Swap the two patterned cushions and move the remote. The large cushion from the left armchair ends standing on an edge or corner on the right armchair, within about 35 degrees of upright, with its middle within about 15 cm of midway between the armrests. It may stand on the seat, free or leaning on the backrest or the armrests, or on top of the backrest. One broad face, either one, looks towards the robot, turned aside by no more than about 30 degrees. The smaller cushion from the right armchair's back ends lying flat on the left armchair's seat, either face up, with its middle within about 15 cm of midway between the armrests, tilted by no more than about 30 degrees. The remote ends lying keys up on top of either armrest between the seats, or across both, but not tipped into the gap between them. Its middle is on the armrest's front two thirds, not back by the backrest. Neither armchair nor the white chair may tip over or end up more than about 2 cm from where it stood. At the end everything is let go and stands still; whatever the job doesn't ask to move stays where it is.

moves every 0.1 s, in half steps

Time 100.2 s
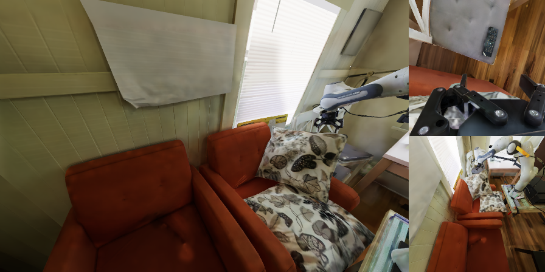C531 R726609455532595493565473429087e693510346

R499496497
hold
hold
hold
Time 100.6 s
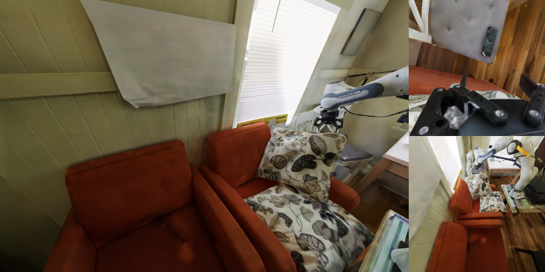C531 R726608454532595493565473429087e693509345

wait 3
R497508501
R496516500
R492524498
R491528495
R491530495
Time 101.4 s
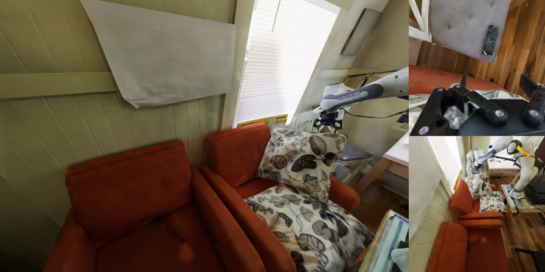C531 R725611453531595493565474429087e693509345

R492528498
R492528498
R492528498
R492528498
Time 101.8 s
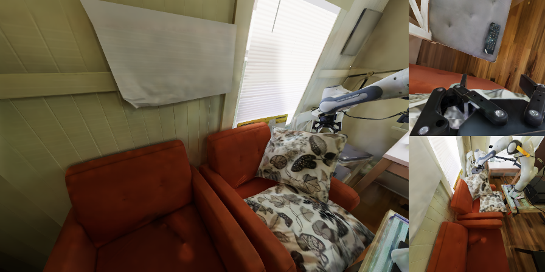C531 R724614452531595493565474429087e693509345

R493528496
R493528496501498498500
R493528496
R494528495503496499500
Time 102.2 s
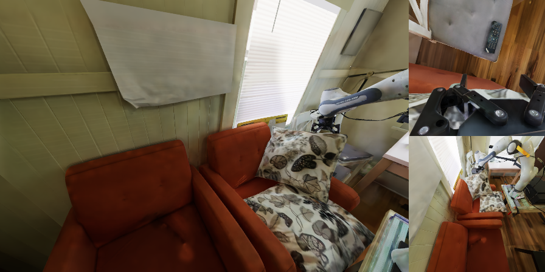C531 R723618451531595494566474429087e693509345

R493526492
R494524490
R494522486503498499500
R494518486
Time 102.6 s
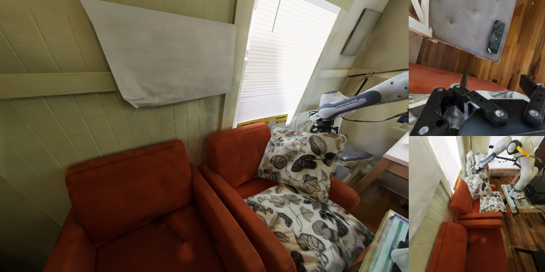C531 R722622451531595496567475430087e693509345

R492518480503498499500
R491518475
R488522471501498498500
R486522470
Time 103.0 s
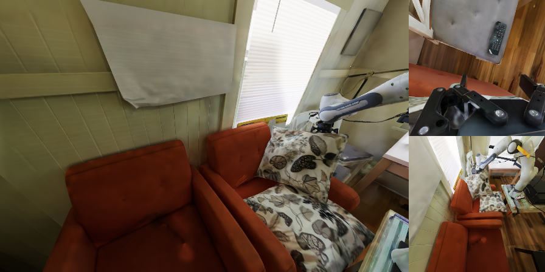C531 R722624450532595499568476430087e693508345

R484524469500498500500
R483526468
R484528467500498500500
R484528467
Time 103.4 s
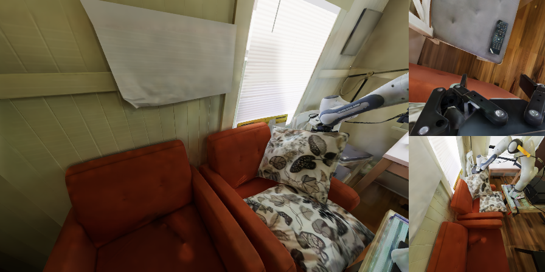C531 R721627448532595501568477430087e693507344

R485526468502498501500
R483528464
R480534460499498502500
R478540457
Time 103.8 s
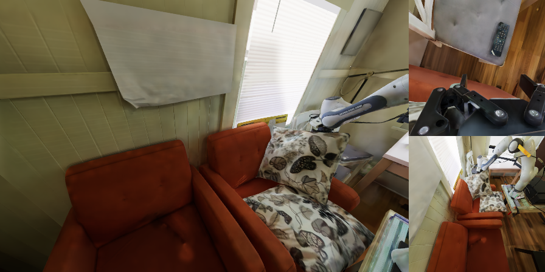C531 R721628447533594504568480430087e693506343

R477544454496496500500
R478540457495496502500
R479542455495498502500
R476548451493498501500
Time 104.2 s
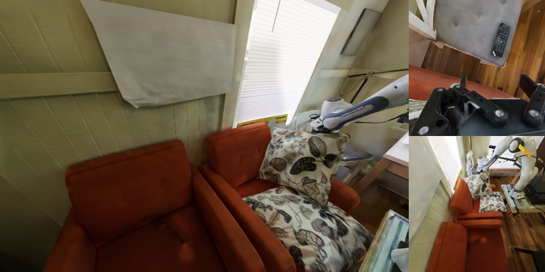C531 R720628447533594507569481430087e693505342

R475552449493498501500
R472558445492496503500
R472558447490498502500
R472556447489498503500
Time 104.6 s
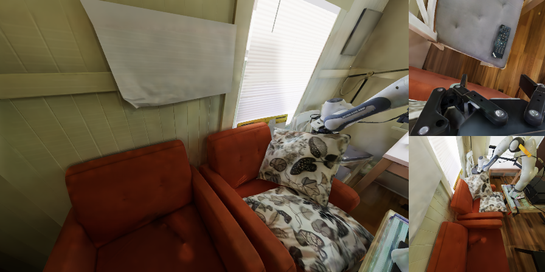C531 R721629446534594508569482430087e693504342

R471556448489498503500
R470554450489498503500
R469554452489498503500
R469554452489498503500
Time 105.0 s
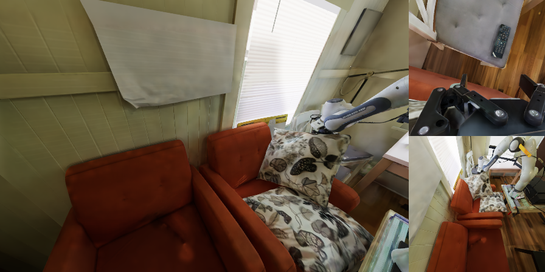C531 R721629446534594508569482430087e693504341

R470552453489498503500
R470552453489498503500
R476546460490498502500
R480540465490498502500
R486534470492498503500
R491528477492498503500
R496522482492498503500
R499518488495498502500
R505512494495498502500
R509506500
R512500507
R517496511496498503500
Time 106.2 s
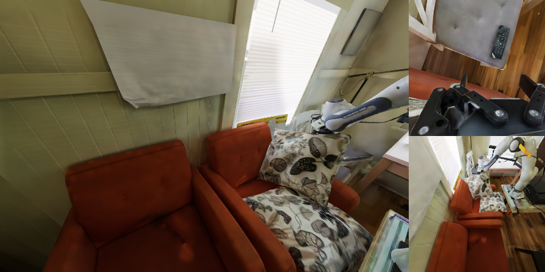C531 R722628446534594509569482430087e693504341

R519492515
R522488518496498503500
R524482524
R524476528
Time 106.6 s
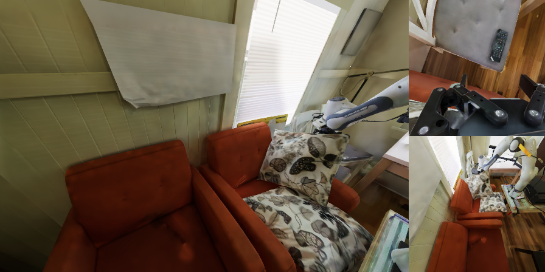C531 R725626448535593510569482430087e694504341

R521472529
R518470530
R515468528497500505500
R514468530496500507500
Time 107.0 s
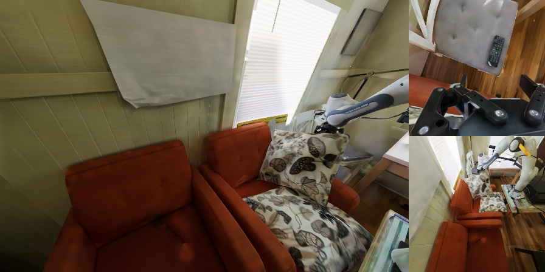C531 R729621451536593510568481429087e694504341

R513462527495500509500
R514456525494500511500
R509442521495500513500
R504428514497502519500
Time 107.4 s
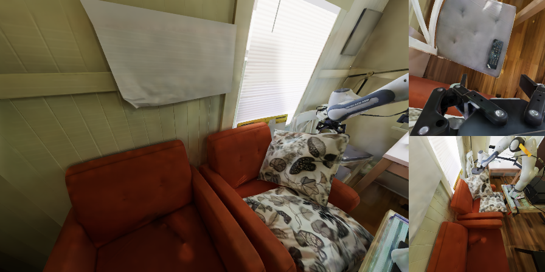C531 R731614454535593510568482429087e695503340

R498414504497502523500
R495404493497502528500
R490394485496506529500
R486390484497508532500
